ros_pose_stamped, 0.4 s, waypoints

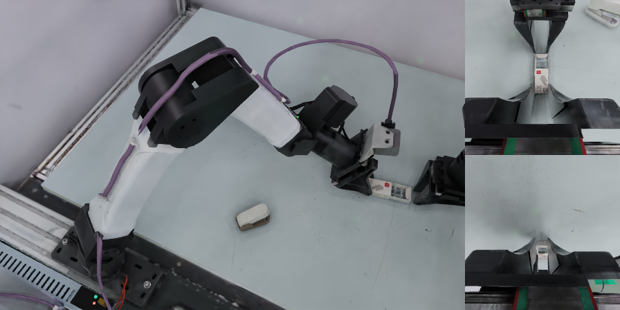R 391 -174 19, 0 0 -100, -99 -17 0, 25. L 371 -70 22, 15 -88 -46, -98 -18 1, 31. Camera -120 -2 704, 52 25 -82, 44 -90 0
right_pose: {position: {x: 0.3908, y: -0.1738, z: 0.0185}, orientation: {x: -0.766, y: 0.643, z: 0.003, w: 0.000}}
right_gripper: {position: 0.0251}
left_pose: {position: {x: 0.3708, y: -0.0698, z: 0.0216}, orientation: {x: 0.656, y: -0.546, z: 0.397, w: 0.338}}
left_gripper: {position: 0.0307}

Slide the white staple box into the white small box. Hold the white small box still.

right_pose: {position: {x: 0.3893, y: -0.1758, z: 0.0199}, orientation: {x: -0.765, y: 0.644, z: 0.004, w: -0.001}}
right_gripper: {position: 0.0104}
left_pose: {position: {x: 0.3706, y: -0.0697, z: 0.0215}, orientation: {x: 0.654, y: -0.547, z: 0.398, w: 0.339}}
left_gripper: {position: 0.0287}
